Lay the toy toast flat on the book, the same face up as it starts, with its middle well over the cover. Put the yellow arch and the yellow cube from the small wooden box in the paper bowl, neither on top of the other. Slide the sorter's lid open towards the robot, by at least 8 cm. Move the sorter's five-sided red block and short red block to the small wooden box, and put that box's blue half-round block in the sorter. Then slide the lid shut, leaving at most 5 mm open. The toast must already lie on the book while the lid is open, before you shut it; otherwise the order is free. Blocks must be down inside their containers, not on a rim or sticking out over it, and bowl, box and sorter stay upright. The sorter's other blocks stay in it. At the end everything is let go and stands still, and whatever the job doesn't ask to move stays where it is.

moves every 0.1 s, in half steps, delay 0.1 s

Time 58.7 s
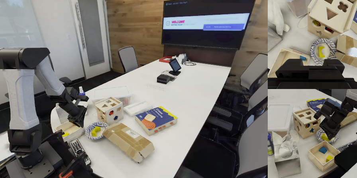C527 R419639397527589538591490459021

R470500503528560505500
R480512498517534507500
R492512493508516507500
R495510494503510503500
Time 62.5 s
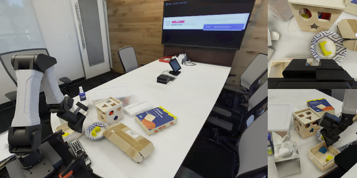C527 R416652399536585539576498435009

R499518510506500500500
R498516506502500501500
R499512502
R499504504
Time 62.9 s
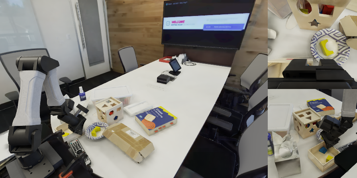C527 R416656399535585539576498435009

R500500506
R500498506
R499500504
R499500504
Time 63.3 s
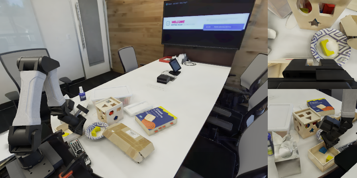C527 R416656399535585539576498435009

hold
hold
hold
hold
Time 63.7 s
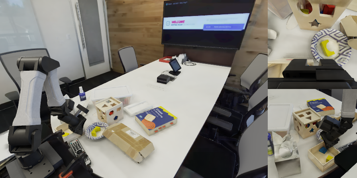C527 R415656399535585540576499435009

hold
hold
R497502495496502499511
R494504494492502498511
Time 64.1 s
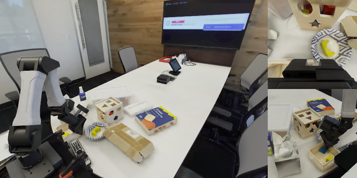C527 R415656400535585540576499435011

R486502504496502499517
R484500516500502500509
R485498514501500498517
R491498508501502498509
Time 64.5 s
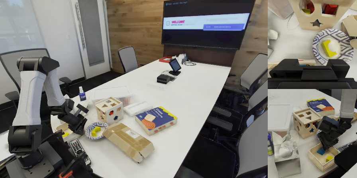C527 R415656401535585539576499435033

R496500499499502497506
R500500494
R500500494
R500500494
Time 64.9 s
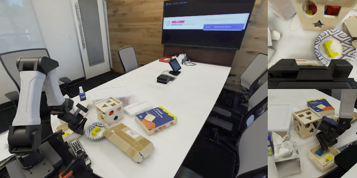C527 R413656402534585541576500435040

R500500494
R501500496496502499512
R501500498498500499512
R502500501500500500506
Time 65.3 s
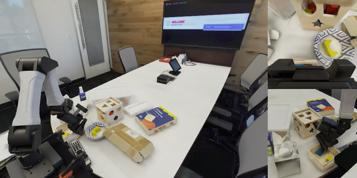C527 R413656401536585539576499435047

R501498504
R501498504
R501498504
R501498504
R501492504
R501486504
R500470500500500500500
R501454498
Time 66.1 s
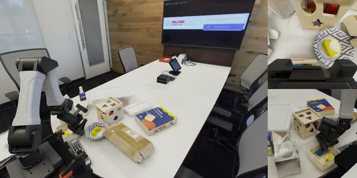C527 R413656401536585538576498435052

R500430487494500500500
R498416472487500500500
R483414447472492510500
R466416429458484520500
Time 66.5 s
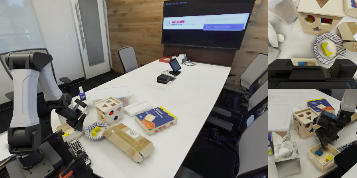C527 R413646401536585538576498435052

R443442428446472531494
R429464434441464540494
R424482434436458543500
R424488428432456542500
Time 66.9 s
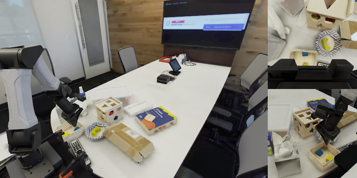C527 R408636398524593527581496442042

R426498441436456537500
R428502456442456532500
R446520477462466522500
R467538492479476512500
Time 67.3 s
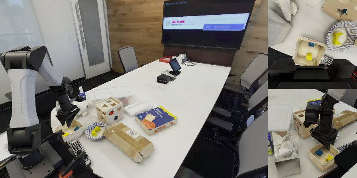C527 R398636395505600503591497459045

R485530489489486507500
R492518491494492505500
R494504500501494504500
R493498502501496504500
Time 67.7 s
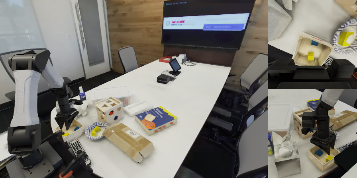C527 R395641394502600494594496467045

R493498502501496504500
R493498502501496504500
R493498502501496504500
R495500503
R497500503
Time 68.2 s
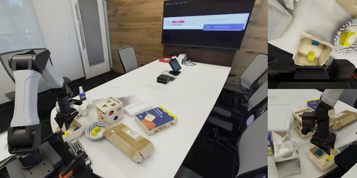C527 R395641394501600494595497468045

R497500503
hold
hold
hold
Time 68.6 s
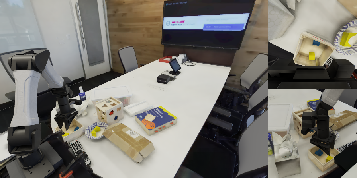C527 R394641394499600494595499469045

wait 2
R501514511504500499500
R498526518508502500500
R498544518506500500500
R500556515
R500556508
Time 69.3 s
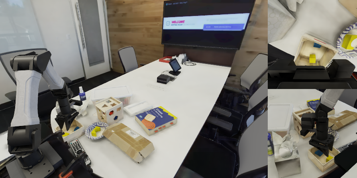C527 R394644396499600496595500469045

R499548504
R499536502502500501500
R500532500500500500500
R502526494
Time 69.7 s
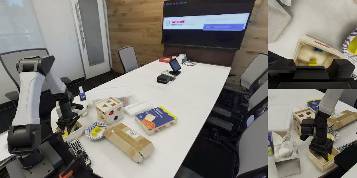C527 R394651396499600496595499469045

R503520490496502499500
R502512494
R502508494
R501506496
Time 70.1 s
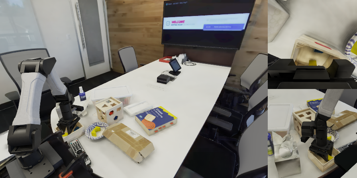C527 R394654395499600495595499469045

R501504496
R501504496
R501504496
R501504496
R501504496
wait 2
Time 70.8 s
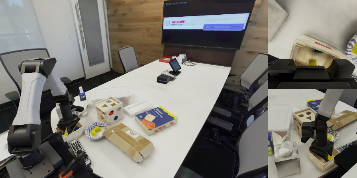C527 R394654395499600495595499469045

hold
R501500498500500500465
R501500498500500500465
R501500498500500500478
R503500497498500499485
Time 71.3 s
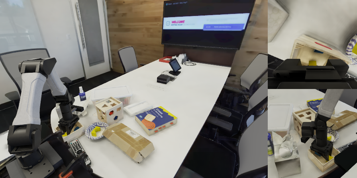C527 R393654395499600495595499469027

R503500497498500499485
R503500499498500499485
R501494496
R501486498
R503460497
R506434495
R508390494496496499490
R508354494496492499490
R544368505503452499490
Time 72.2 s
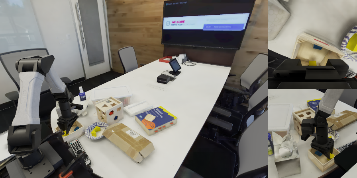C527 R394647394499600493595498469026

R581396517507416498490
R610436522511388499490
R626458525513374500490
R626466525514366502490
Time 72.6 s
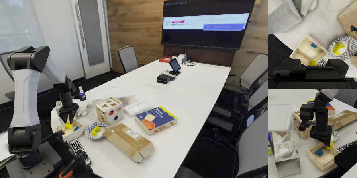C527 R403634398500600497600500502026

R624468526518362503490
R624476524519360506490
R624484526520358508490
R628494534521364507490
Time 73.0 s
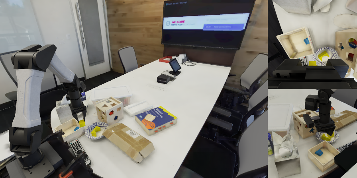C527 R423632399497600500581502558026

R630500541524370505490
R595516532520406504490
R559534518510438501490
R520530517506462502490
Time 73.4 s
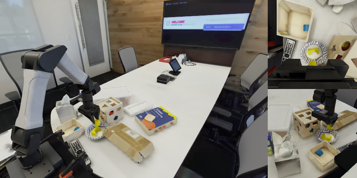C527 R442634400492600504544500590026

R502518515506476502490
R499500516506484502490
R502496515506490502490
R499496510506492502490
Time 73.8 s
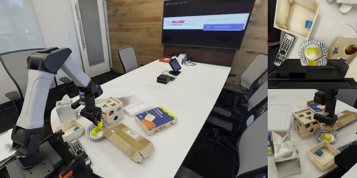C527 R443638401491600504535500594026

R499496510504494501490
R500496508
R500496506
R501496504
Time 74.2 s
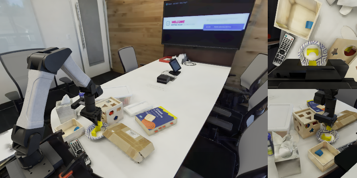C527 R443638402490599504532499595026

R501496504
R501496504
R501496503
R501496503
R501496503
R501496503
R501496503
R501496503
R508506509501504496490
R514514517502504492490
R516536524501506490490
R516562524497506489490
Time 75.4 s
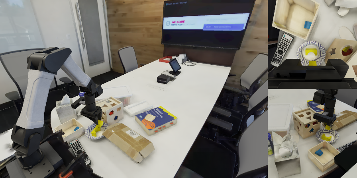C527 R444637404491599507531496595026

R508578507492506493490
R503578490490504497490
R500564481492504498490
R499554483494504498490
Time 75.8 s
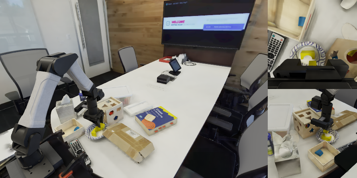C527 R445647406493600505532497595026

R497544476492504500490
R490542465489504503490
R490534463489504503490
R491528468489502501490
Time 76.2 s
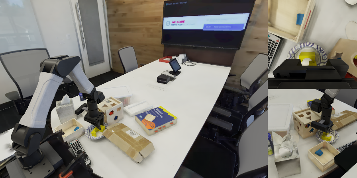C527 R445651406493600505533497595026

R493526469489502501490
R493524469489502501490
R493524469489502501490
R493524469489502501490
R492522470491502501490
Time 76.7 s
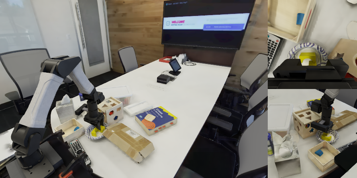C527 R444651406493600505533498595026

R496514480494502500490
R499504491
hold
R501500498498502499514
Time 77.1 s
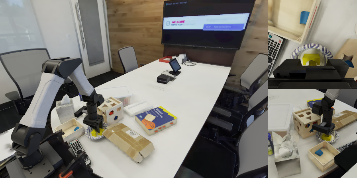C527 R443654403492600501533501594026

R501500498498500499512
R501500498498500499510
hold
hold
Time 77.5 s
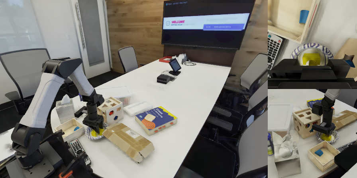C527 R444654402493600501534502594034

hold
hold
hold
hold
hold
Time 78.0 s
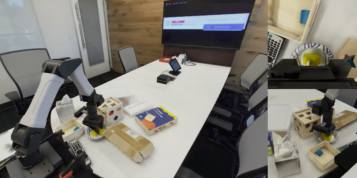C527 R444654402493600500534502594037

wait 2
R501500504
R501500504
R501500503
R501498503
R501492503
R501486503
R499468497
R497448495500500500500
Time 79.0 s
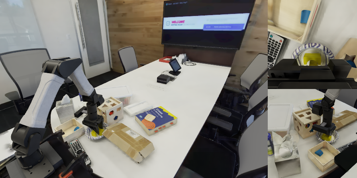C527 R443654401492600499534503594037

R493412487497500501500
R493382483495500503500
R489358476492502504500
R487350469488504505500
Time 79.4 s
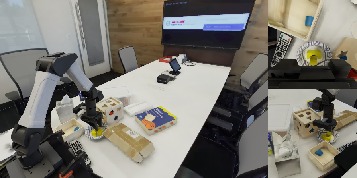C527 R443644400492600497534505594037

R487360494499524504464
R490372520510542503464
R491416550520576504478
R489452570527604506500
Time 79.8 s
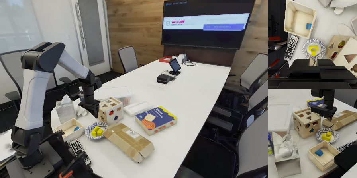C527 R443624402491600499544504590001

R487478569525620508500
R486494565522628509500
R489502562520630510500
R494502559518632508500
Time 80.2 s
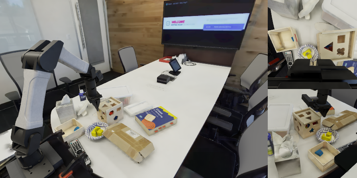C527 R443619411494599513580497560000

R504496560517634505500
R511492564516634503500
R523486568513634498500
R530484566509632497500
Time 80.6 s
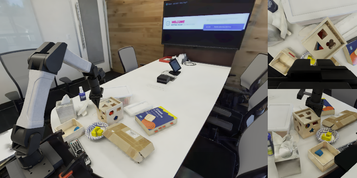C527 R443619420504598520600497494000

R544480581512626495500
R554478590514620494500
R552502581514586496500
R544526566513552500500
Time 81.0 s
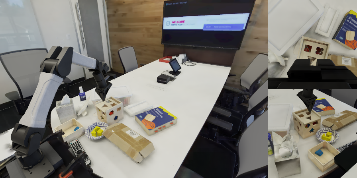C527 R449616434518596522584496445000

R524534524503526503500
R513528500497516503500
R512512489497510501500
R514498494500508500500
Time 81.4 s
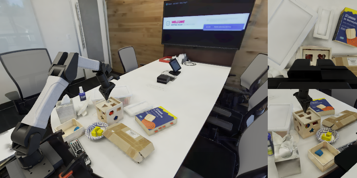C527 R453620443523595522572499430000

R514496496502506501500
R514496496
R514496496
R509496499
